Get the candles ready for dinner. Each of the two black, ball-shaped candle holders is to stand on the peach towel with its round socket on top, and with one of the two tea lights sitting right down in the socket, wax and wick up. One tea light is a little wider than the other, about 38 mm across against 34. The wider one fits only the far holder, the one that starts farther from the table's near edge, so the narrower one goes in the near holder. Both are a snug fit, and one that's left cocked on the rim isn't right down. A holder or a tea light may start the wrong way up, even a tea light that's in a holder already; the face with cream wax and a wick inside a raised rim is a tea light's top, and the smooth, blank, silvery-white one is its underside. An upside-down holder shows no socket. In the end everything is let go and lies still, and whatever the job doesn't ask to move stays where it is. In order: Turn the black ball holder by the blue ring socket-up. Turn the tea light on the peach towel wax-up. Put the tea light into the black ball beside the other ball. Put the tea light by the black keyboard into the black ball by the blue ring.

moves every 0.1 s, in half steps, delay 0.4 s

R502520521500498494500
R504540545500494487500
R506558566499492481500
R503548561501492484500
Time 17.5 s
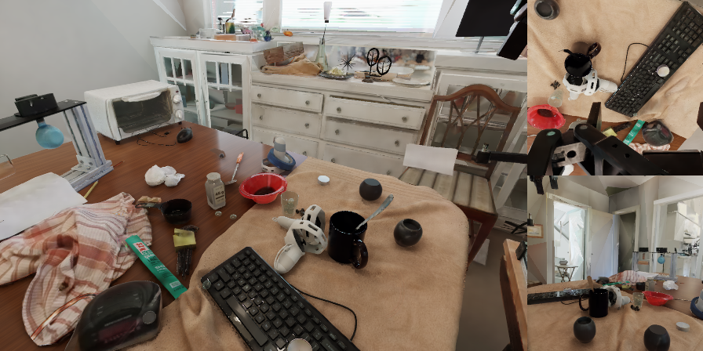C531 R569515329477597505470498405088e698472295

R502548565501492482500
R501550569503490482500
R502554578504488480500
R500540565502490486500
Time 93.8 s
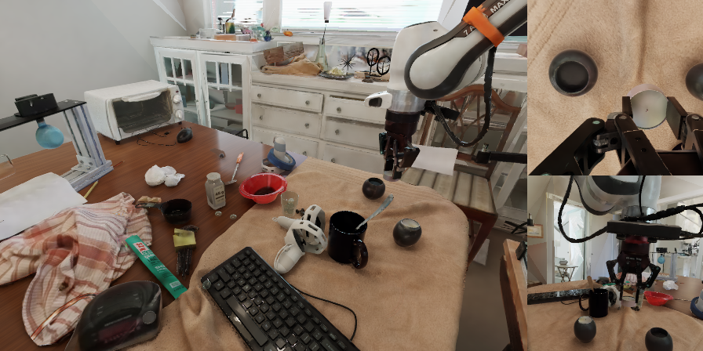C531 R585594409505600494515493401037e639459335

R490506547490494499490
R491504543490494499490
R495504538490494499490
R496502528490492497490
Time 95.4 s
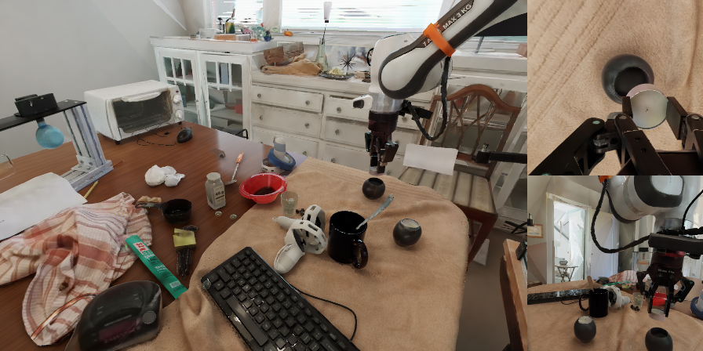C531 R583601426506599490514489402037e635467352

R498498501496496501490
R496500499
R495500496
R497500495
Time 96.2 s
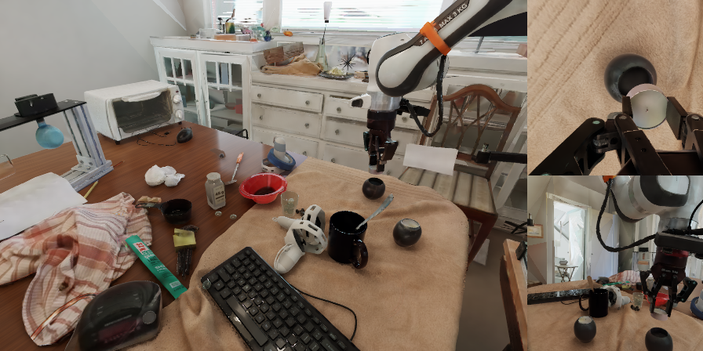C531 R583601427506599488518487402037e635468354

hold
R513520500487504500490
R522536502479504502490
R521540506478504504490
R511546512486502504490
R501546511493502504490
R494534505
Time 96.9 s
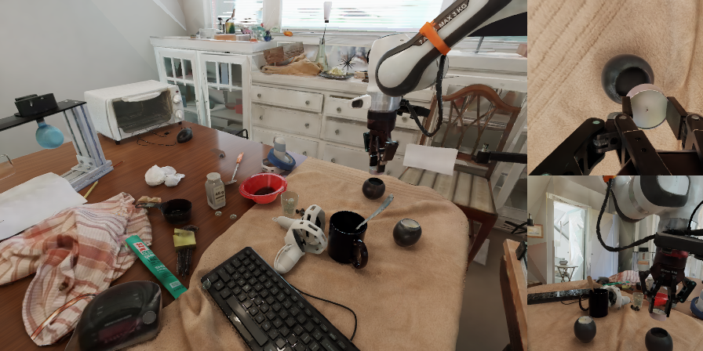C531 R584601426507599485517484403037e635468355

R491520504
R490510505
R491506508
R488506511
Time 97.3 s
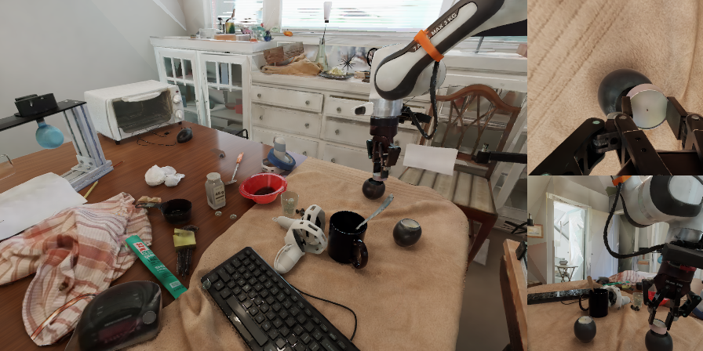C531 R587607426506597478516477404037e636471360

R488506513
R487508515
R487508517
R490512512503500503490
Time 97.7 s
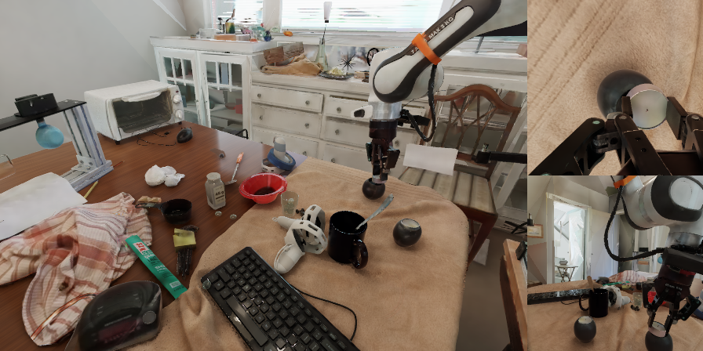C531 R587608426505597477516476404037e635472361

R491514508507500504490
R495518503514500508490
R499520498523500513490
R503516490519500512490
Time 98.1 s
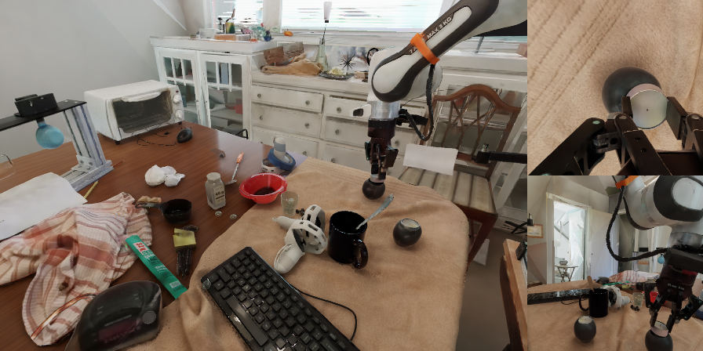C531 R586608427505597477516477404037e635473362

R509512484523500513490
R511514482528500517490
R514514481525500514490
R517506478516500509490
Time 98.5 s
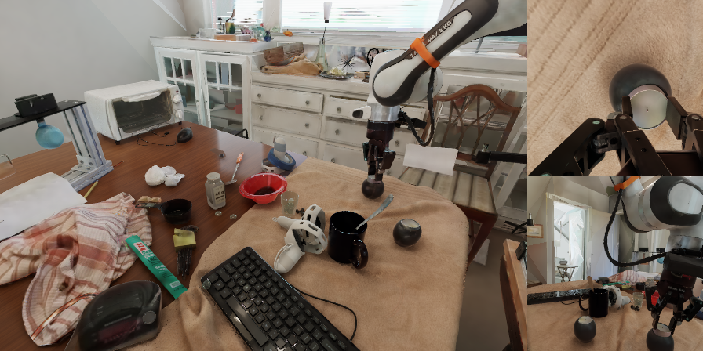C531 R585610429501598482516482403037e635473362

R514506481509500505490
R511504482
R511504484
R511504484
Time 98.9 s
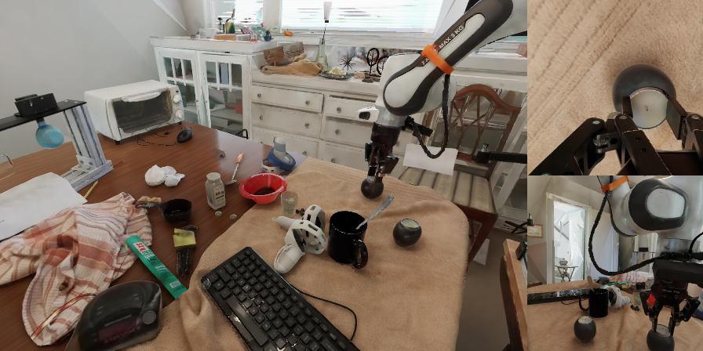C531 R584611429495600493517494402037e636470358

R510504486
R508504486
R507504490
R507506492
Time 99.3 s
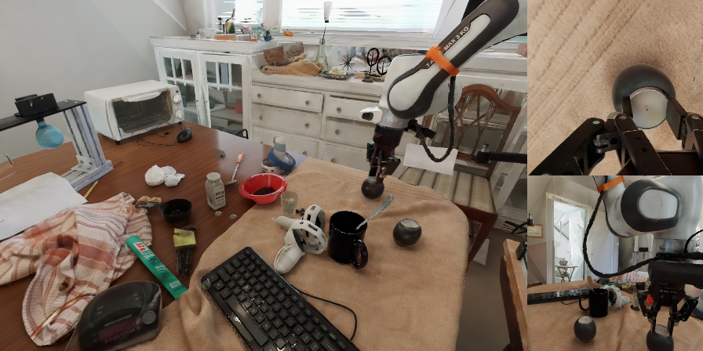C531 R585611428494600496517497402037e637469357

R504506493
R504506495
R504506495
R503504497
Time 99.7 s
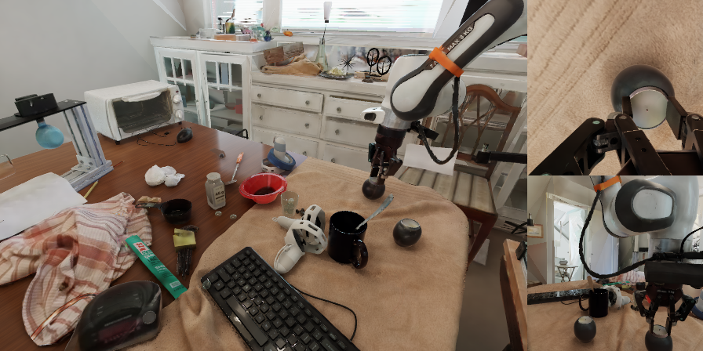C531 R585611427493600497517498401037e637468356

R501500498
R500496500500500500490
R500496500500500500523
R500496500501500498523
R499496502501500498523
R499494504501500498517
R498492508502500501508
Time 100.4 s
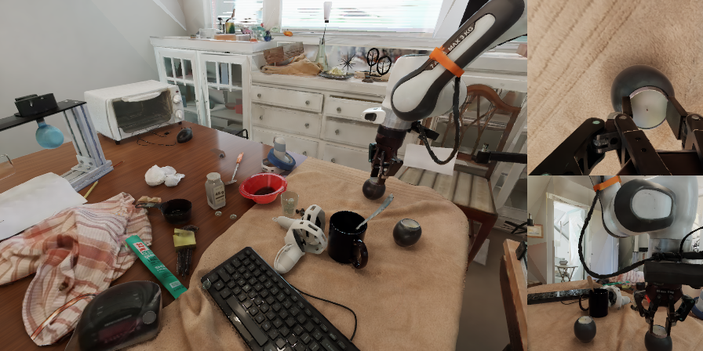C531 R586611427493600497517498401037e637468356

R495490511
R495490511
R495490511
R495492509
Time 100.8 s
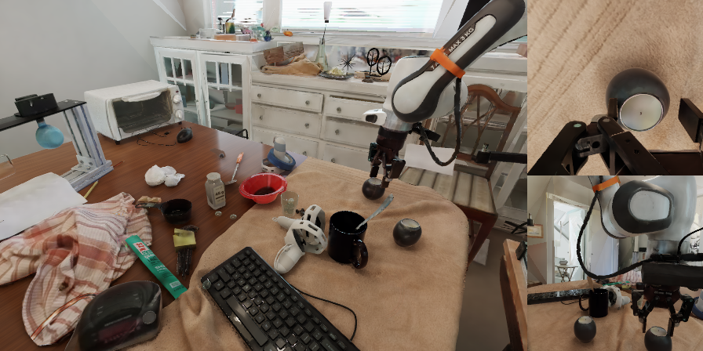C531 R586612426493600496517497402060e637468356

R496496507
R496498505
R497500503
R498484501
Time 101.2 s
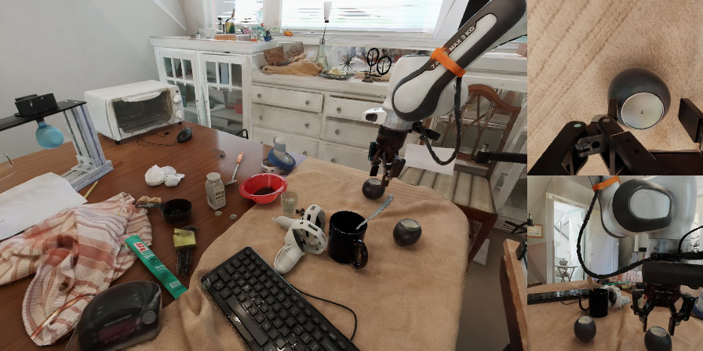C531 R586611426493600497517498401060e637468355

R496468499
R497456497501500496500
R500448492500500494500
R501460488501500490500
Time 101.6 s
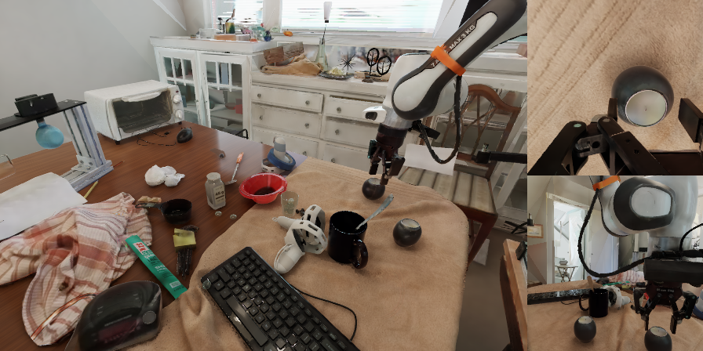C531 R586610427493600498517499401060e637468355

R503476488499502489500
R507490490500502487460
R511500491502504486460
R512508493502504486460
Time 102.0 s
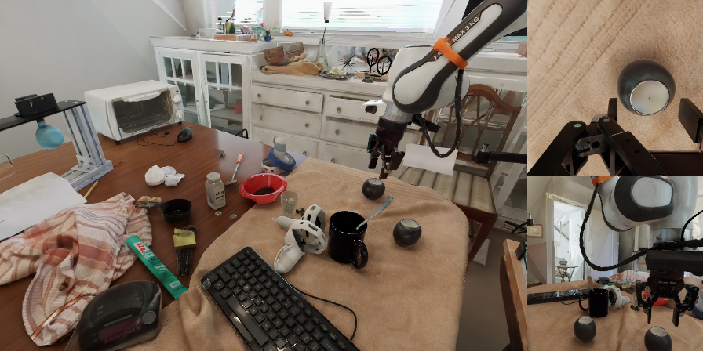C531 R585605428493600500518501402060e638466352

R512514493499504489466
R510520493498504491476
R512520493498504493485
R510520493498504493495
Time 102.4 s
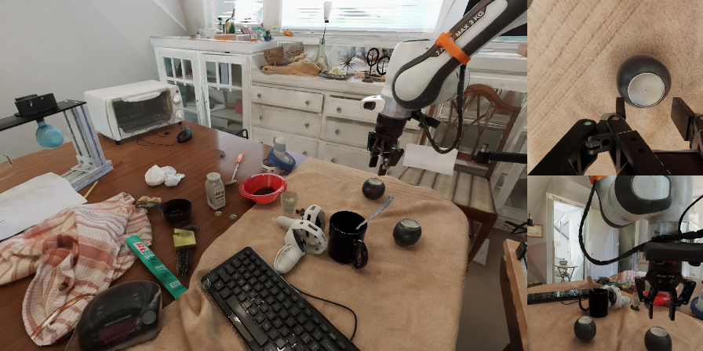C531 R584603428495600501519502402043e637465350

R508518494498504493500
R508516494498504493500
R508514494500502494500
R507514496500502494500
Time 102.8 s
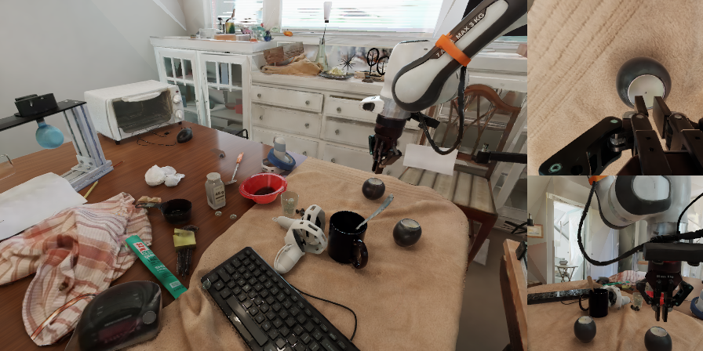C531 R584604428497600501518502402014e637465350

R506512495500502494500
R504510495
R501504496
hold
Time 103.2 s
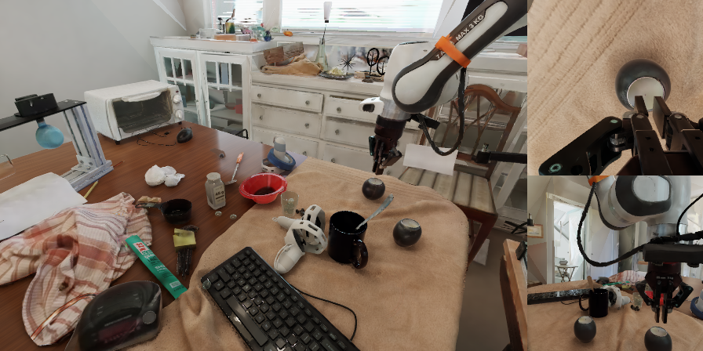C531 R585604428498600501518502402014e637465351

hold
hold
hold
R499496502
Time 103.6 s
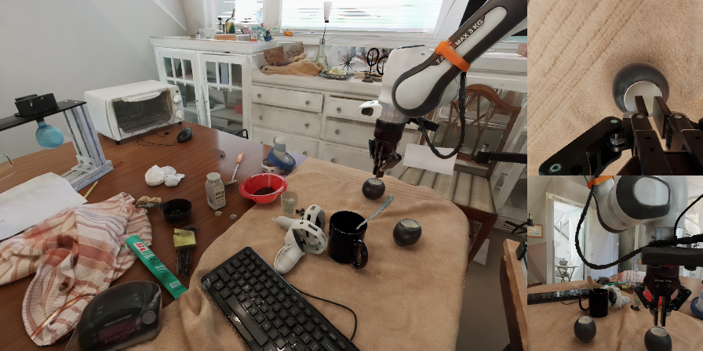C531 R585606427500600501517501401014e636466351

R499496502
R499496502
R499496502
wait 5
R500508500
R500518500
R498526501
R497534503
R495542503
R494548505
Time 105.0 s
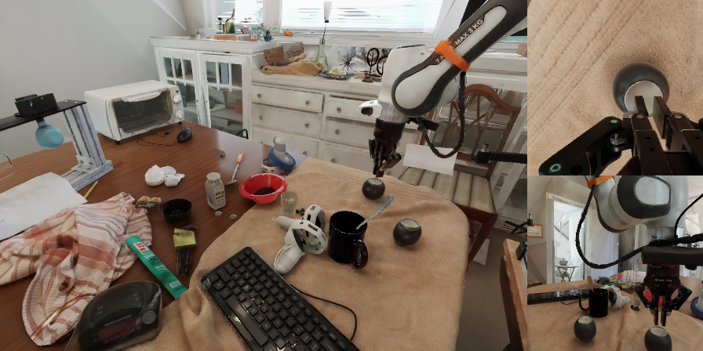C531 R585606427500600501517501402014e636466351

R491540508
R492538506
R493532504
R493534502
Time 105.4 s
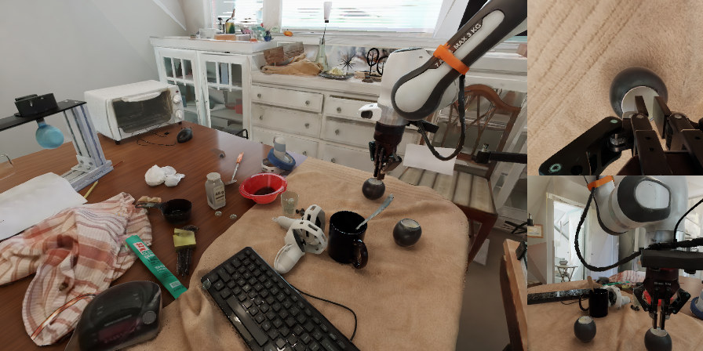C531 R586608426502600500518500402014e636467353

R494536498
R495542496
R498546493
R498548493
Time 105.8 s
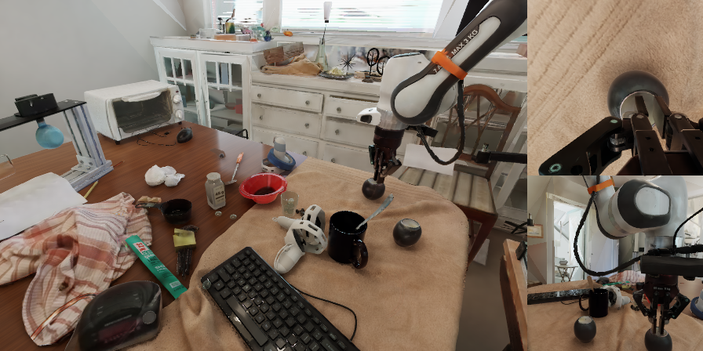C531 R586611426502600500518500402014e635468354

R498548493
R498548491
R498548491
R498548491
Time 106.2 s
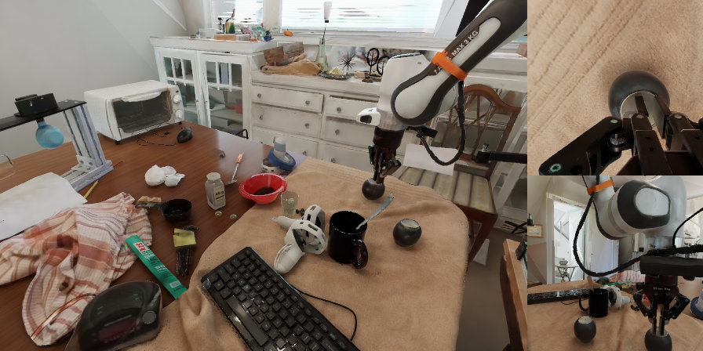C531 R586611426502600501518500402014e635468354

R498548491
R498548491
R498548491
R498548491
R494520498
R490494505
R491482504
R491472504
R494444498
R495420494
R494402492496502505540
R495394490496500505540
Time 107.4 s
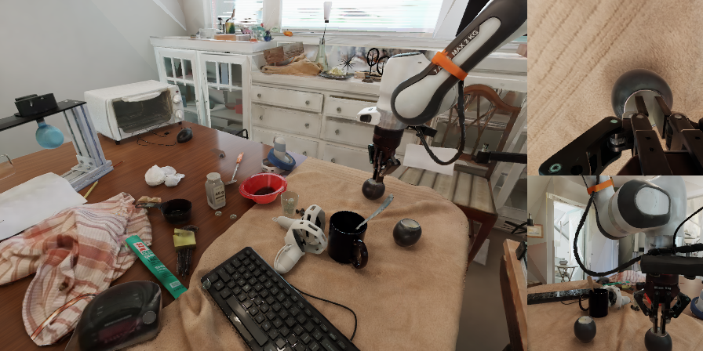C531 R586610427502600502518501402014e635467353

R495424490496498505540
R497456489496496505540
R495486488496496507540
R495504488496496507540
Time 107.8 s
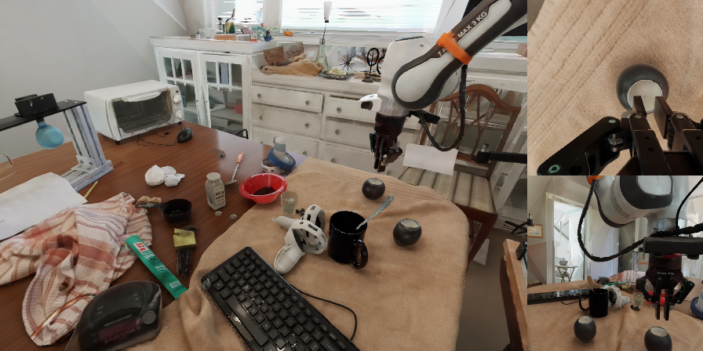C531 R586600428503600502516502401021e637464348

R495508490496498507535
R495508490496498507526
R496508493496498505517
R499506496499498504508
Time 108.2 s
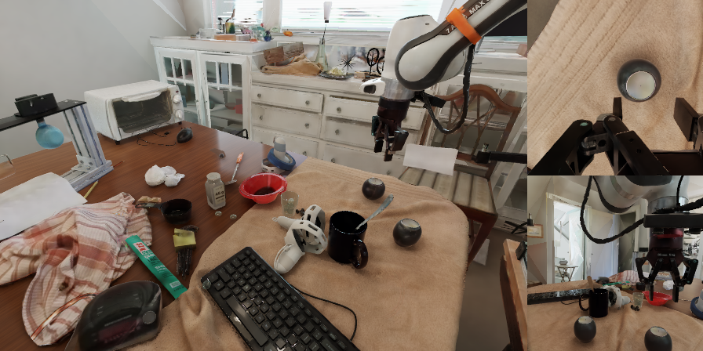C531 R586591428503600503516502401057e639462343

hold
hold
R497500503
R496500505
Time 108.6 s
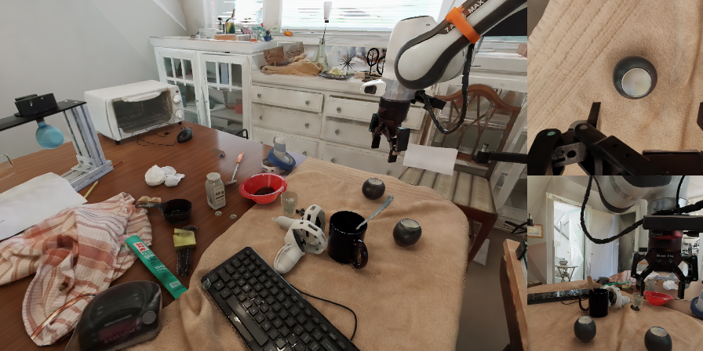C531 R585592427501600501516500401088e639462343

R497500503
hold
hold
hold
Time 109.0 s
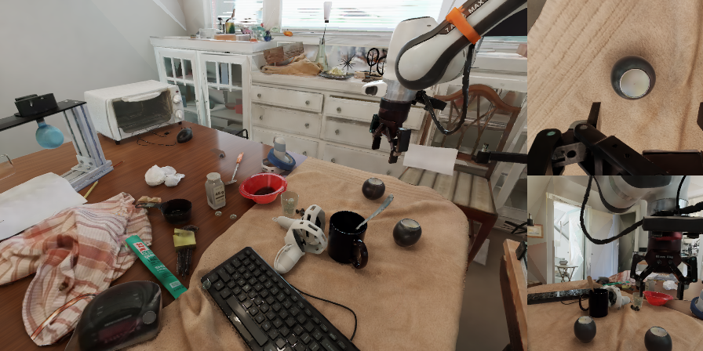C531 R585592426500600500517500401088e639462343

hold
hold
hold
hold
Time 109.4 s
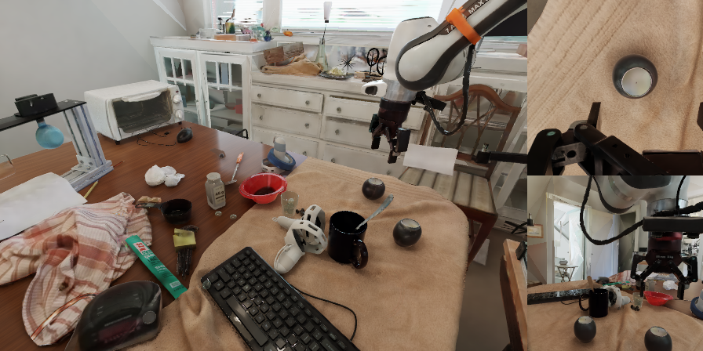C531 R585592427500600501517501401088e639462343

hold
hold
hold
hold
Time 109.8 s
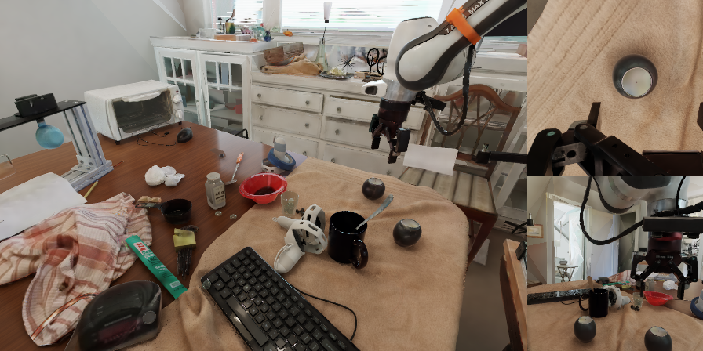C531 R585592427500600501517501401088e639462343

hold
hold
hold
hold
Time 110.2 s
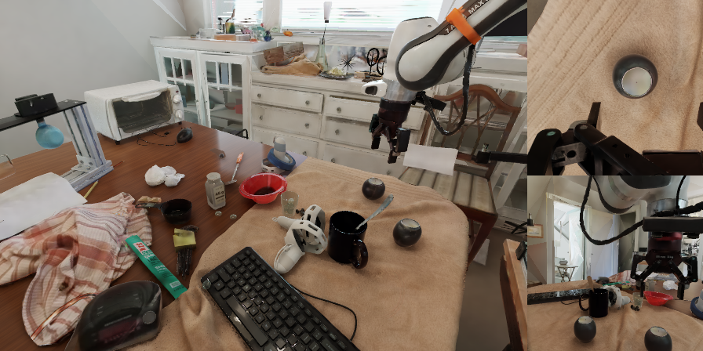C531 R585592427500600501517501401088e639462343

done
